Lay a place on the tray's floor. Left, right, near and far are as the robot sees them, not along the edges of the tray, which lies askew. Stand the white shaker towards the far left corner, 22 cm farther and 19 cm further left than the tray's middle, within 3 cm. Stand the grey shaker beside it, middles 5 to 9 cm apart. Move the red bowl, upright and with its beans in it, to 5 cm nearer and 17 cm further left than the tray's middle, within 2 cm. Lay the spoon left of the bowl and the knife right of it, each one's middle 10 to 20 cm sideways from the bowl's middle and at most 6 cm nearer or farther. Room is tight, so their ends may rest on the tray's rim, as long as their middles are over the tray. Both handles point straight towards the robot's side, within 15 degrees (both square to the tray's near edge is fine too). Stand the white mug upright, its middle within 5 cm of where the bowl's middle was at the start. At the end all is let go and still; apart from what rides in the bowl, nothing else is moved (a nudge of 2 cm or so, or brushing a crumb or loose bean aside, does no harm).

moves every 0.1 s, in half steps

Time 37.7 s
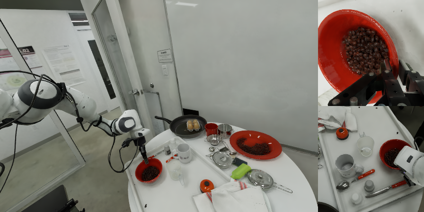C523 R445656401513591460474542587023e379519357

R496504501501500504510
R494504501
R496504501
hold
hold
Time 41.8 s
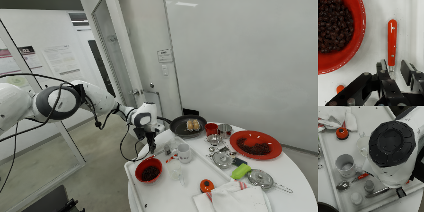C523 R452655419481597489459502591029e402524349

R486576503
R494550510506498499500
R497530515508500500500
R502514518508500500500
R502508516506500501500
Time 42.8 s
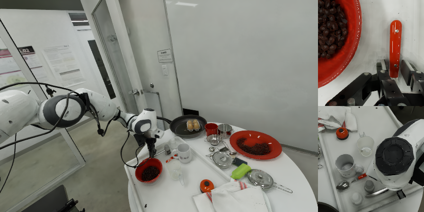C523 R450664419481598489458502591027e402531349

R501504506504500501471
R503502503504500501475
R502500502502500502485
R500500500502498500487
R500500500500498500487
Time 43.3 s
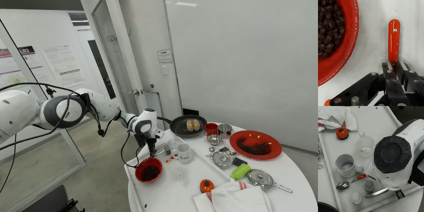C523 R451664420481598491459500591013e403531349

R498480498500498500487
R498460498
R498440498
R495422495
R493432489
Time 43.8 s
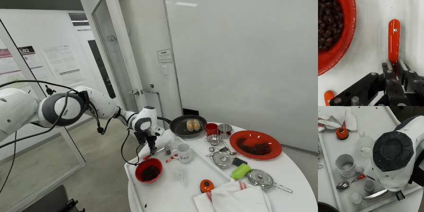C523 R452659422482598494458498591013e403528349

R488450482
R485468477495500503490
R482480475493498504490
R482484475492498502490
R483484479494498501490
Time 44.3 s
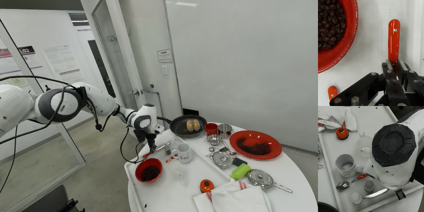C523 R452656422482598494458498591013e402525349

R485482481494500501490
R490484484
R497490486
R502496491
R505502495
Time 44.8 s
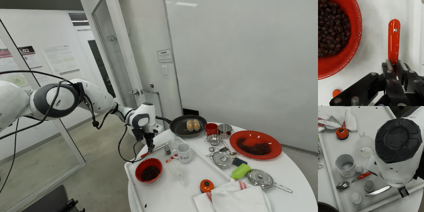C523 R450653420481598492458499591013e401521349

R504506499
R502506502
R503504503
R503504505
R503504505
R505504503
R505504503
R505504503
R503504505
R503504505
R503504505
R503504503
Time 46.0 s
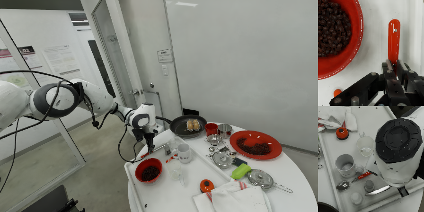C523 R450654420481598491458500591013e401521349

R502504502
hold
hold
hold
hold
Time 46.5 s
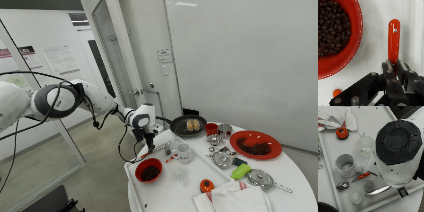C523 R450654420481598491458500591013e401521349

hold
R500474500
R500450500
R500430480
R498416455
R483410403498496502490
R467408362499494504490
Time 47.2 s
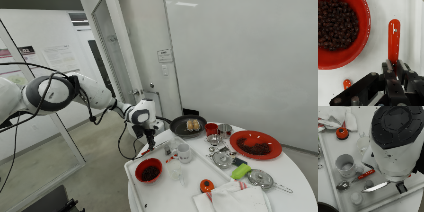C523 R453647418483598492459501591013e401515348

R448410331499490504490
R430412315501488504490
R420412307503486503490
R415414304503482503490
R425414304502480502490
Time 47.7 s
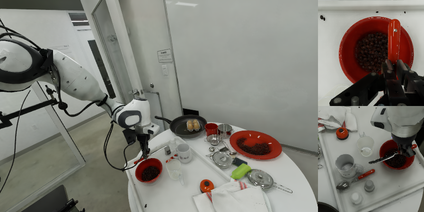C523 R448634388482598489455502589013e398488338

R438414303504480501490
R466428309504480501490
R487444314507480503490
R514486333507480503490
R534522351507482503490
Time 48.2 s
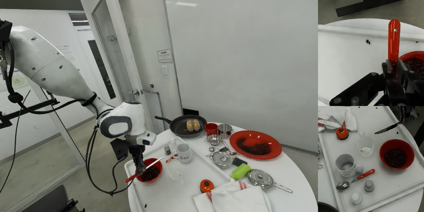C523 R448627356482597486447502585013e397474326

R548570385506482501490
R557606416506482499490
R561634460504484499490
R563650496504486501490
R559644524504490501490
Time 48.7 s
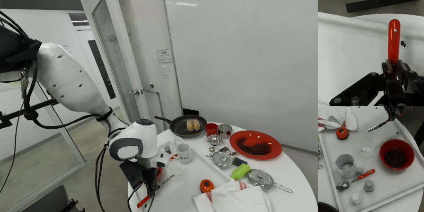C523 R459645341483597485441502580013e410485326

R551632538506492501490
R535604535506494501490
R521578528508496500490
R511552520508498500490
R505532515508500500490
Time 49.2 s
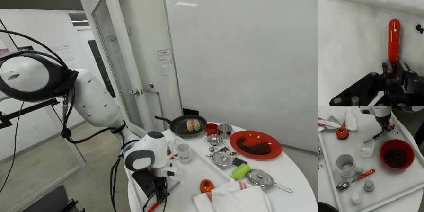C523 R465662344484597483439503579013e417501332

R503516512508500500490
R500506510508500500490
R498502509509500502490
R496500509509500502490
R493500508509500502490
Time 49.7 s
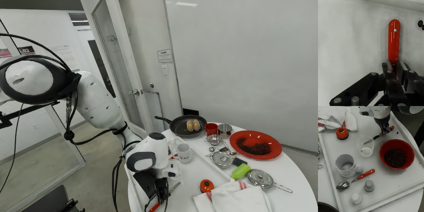C523 R465664345484597485439502579013e418503332

R495500505506498501490
R496500501504498501514
R496498499502498500512
R496498499502500500512
R495498497
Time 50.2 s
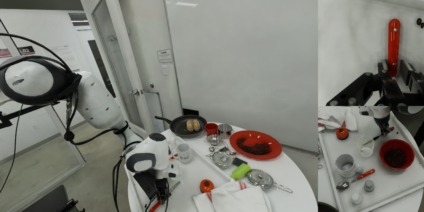C523 R465664346483598487438500579025e419503331

R495498497
R495496497
R498496498
R498496498
R500494500
R500494500
R500494500
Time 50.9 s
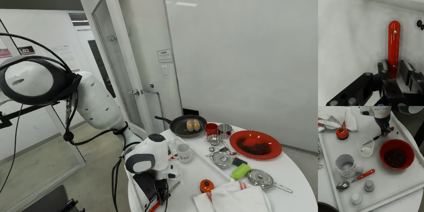C523 R465664346484598487438500579025e419503331

R498496500
hold
hold
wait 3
R505478503
R510454506
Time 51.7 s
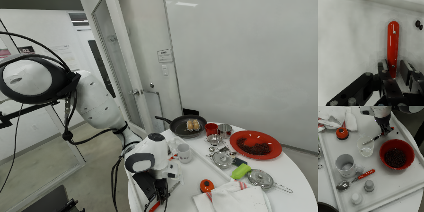C523 R465663346484598488439499579025e418501330

R520414516
R528380523
R544366539500502498500
R557366555499504494500
R572390574500506490500
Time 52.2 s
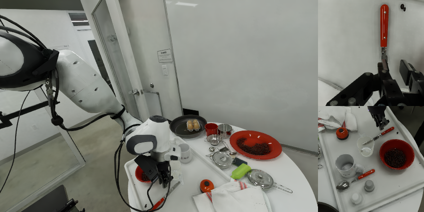C523 R473643355486599493440497580025e414491327

R586416591499508488500
R599450605499510486505
R609474613499510486505
R618494617499510486505
R623510620497510486500
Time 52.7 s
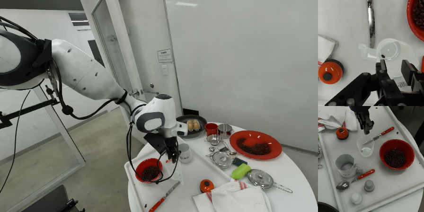C523 R490629375494600502444495583031e414492328

R625522622495510487500
R628526623493508489500
R611528604492506492500
R597530587492504493500
R567532553490502494500
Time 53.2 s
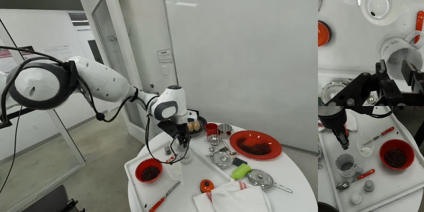C523 R507628395498600504447495585031e419508333

R545532527491502496500
R527528510489500496500
R515524503489500496500
R510518500489502498500
R506516499489502498500
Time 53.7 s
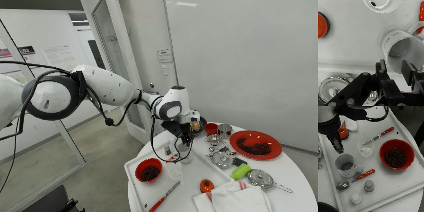C523 R510630397499600504447496585031e421516333

R509512502491502498500
R510506508495500497500
R508498510
R506492509
R501492504
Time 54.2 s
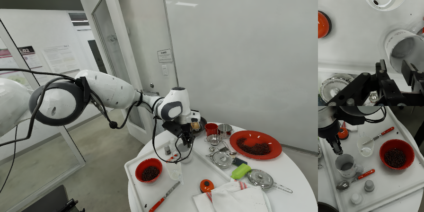C523 R512633397499600500448500585031e422520333

R498494500
R496498499
R495498497
R495498497
R495498497
R495500497
R495500497
R495500497
R495498497
R498498498
R498496498
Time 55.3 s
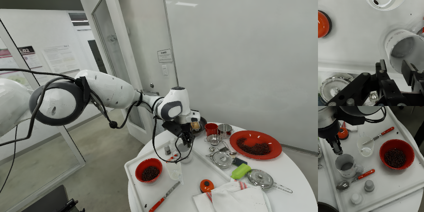C523 R512633397500600500448500585031e422520334

R498496500
R498496500
R498496500
hold
hold
hold
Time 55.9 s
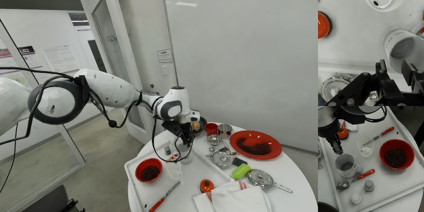C523 R511632397499600500448500585031e422520334

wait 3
R502518502
R501536504
R503566503
R504592507
R508598508
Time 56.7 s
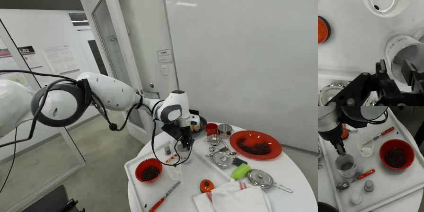C523 R509638395498600498448501585031e422522334

R513594513
R518564516505500497500
R522538518505502497500
R522518518505502497500
R522508516505502497500
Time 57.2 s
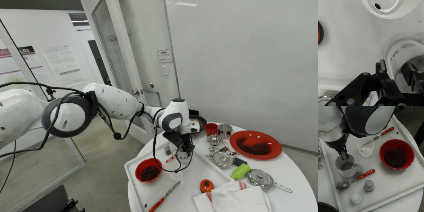C523 R509647395499600497447502585031e422530334

R518508515506502499500
R515510511
R515510511504502499469
R513504513503502497469
R512496516503500497472
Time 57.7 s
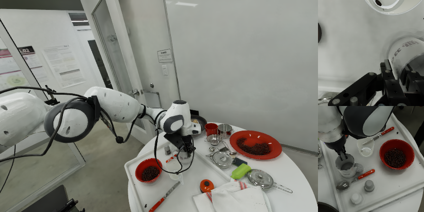C523 R511650396499600499448500585013e423533333

R507490515502500498483
R504488507502500500493
R500492502500500500495
R500470500500500500495
R500450500500500500495
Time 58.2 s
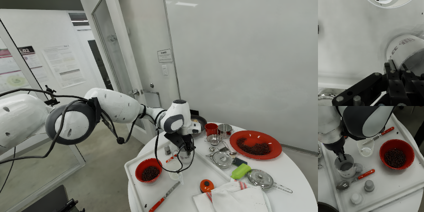C523 R512649397500600500448500585006e423534333

R498432498
R495418497
R490432490
R484452485
R480470482495498505495
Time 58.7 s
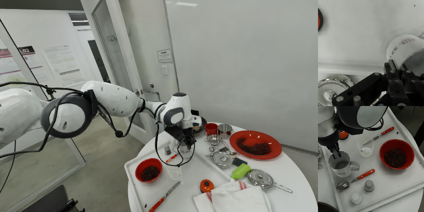C523 R514640399501600502449499586006e423529333

R478484482495498503495
R480488482495498503494
R480486484
R482486485
R484492483
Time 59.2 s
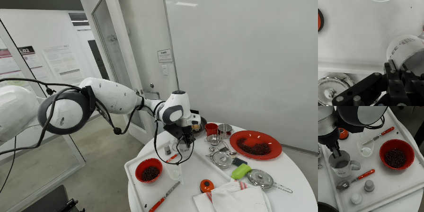C523 R513638400501600502448499586006e423527333

R485506479
R488518474
R493522479
R497518488
R503508497
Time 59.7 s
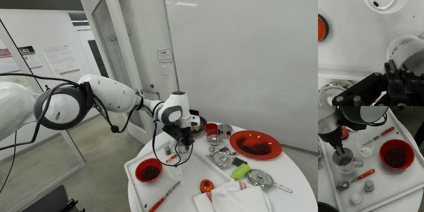C523 R510638396499600499448500585006e422523334

R506502507
R508500508
R508500508
R508500507
R506500507
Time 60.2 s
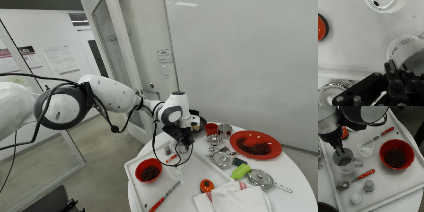C523 R511638396499600499448500585006e422523334

R505500505
R503502505
R503504503
R502504502
R502506500
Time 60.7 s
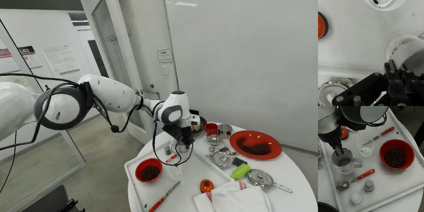C523 R511638397500600500448500585006e422524334

R500506500
R500504500
hold
hold
hold
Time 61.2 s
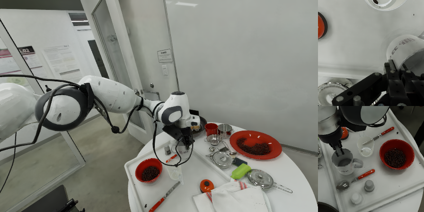C523 R511638397500600500448500585006e422523334

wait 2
R499474496
R496448493
R484412467
R469380441
R440380397
R414390363
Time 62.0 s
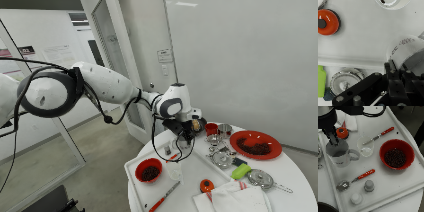C523 R514625392503600501448501586006e421511332

R389420334499498506495
R368450314497498507494
R353482301496498509495
R346500297496498509495
R352506306499498506495
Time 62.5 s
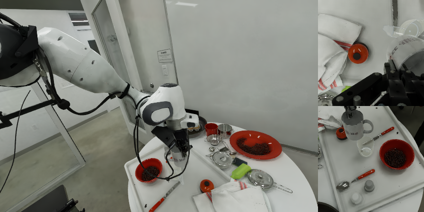C523 R501619362501600498448502586006e414486323

R363502319
R374514331
R383528342507498503495
R398560371507500503495
R411588395507500503495
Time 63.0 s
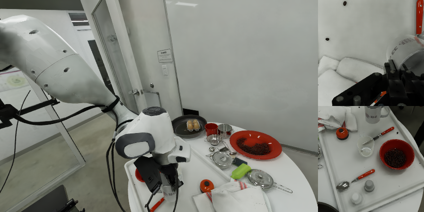C523 R485628331500600497448502585006e413477314

R432598435506500501495
R453604465
R473586488
R484566500
R493542508
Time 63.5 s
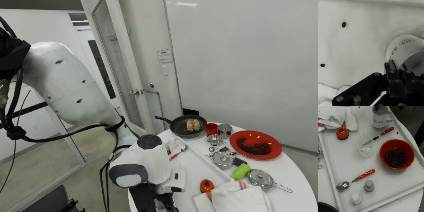C523 R478646324499600498448501585006e421485312

R498524509
R498510509
R497502507
R495496505
R493496504
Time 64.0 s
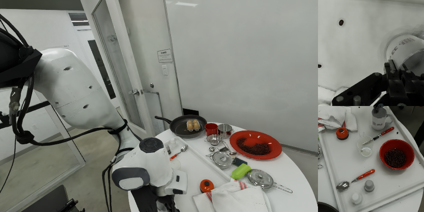C523 R479648324500600498448501585006e423488313

R493496504
R491496504
R490496502502500500520
R492496500502500500520
R491496498500500500518
